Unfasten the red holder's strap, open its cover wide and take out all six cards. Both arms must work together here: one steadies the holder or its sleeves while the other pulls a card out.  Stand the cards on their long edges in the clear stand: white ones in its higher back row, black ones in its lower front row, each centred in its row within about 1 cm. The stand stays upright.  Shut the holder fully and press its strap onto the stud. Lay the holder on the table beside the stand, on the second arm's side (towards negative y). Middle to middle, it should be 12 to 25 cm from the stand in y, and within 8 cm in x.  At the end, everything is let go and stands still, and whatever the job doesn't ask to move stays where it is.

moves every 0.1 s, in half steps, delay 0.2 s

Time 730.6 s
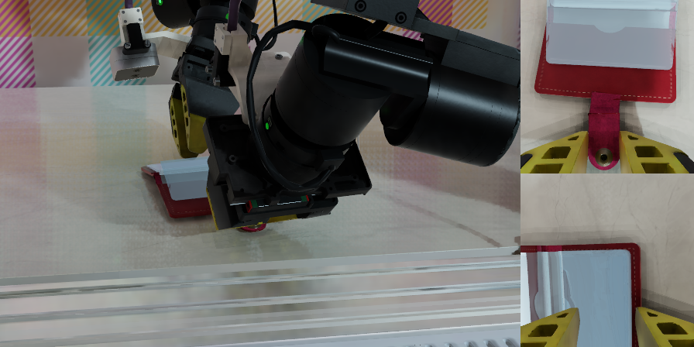C517 R483546408477586455470538587036 L499545372473568568593500537019

R497496508 L505504497
R494498513 L505504497
R492500515503500505500 L505504497
R492500513503500505500 L505504497
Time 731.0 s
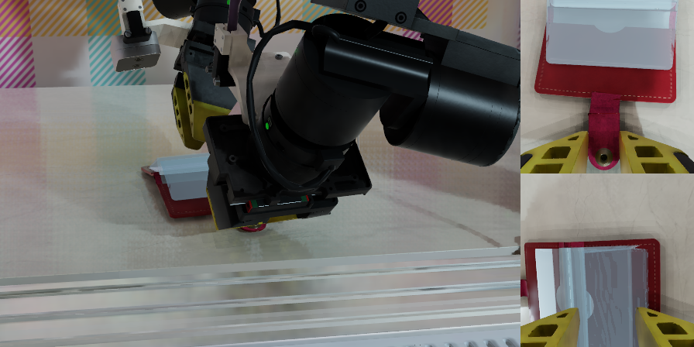C517 R484544406480586453471540587036 L499545372473568568593500537019

R492498513503500506500 L505504497
R492500511503500505500 L505504497
R491500509503500505500 L505504497
R491500509 L505504497
R493502507 L505504497
R495504505 L505504497
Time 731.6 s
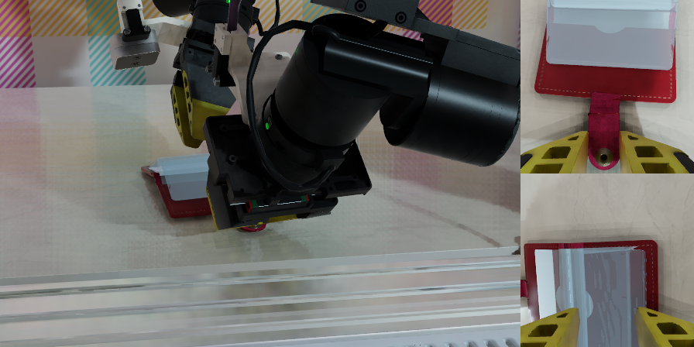C517 R484543406479586454470539587036 L499545372473568568593500537019

R495504503 L505504497
R498504502 L505504497
L505504497
L505504497
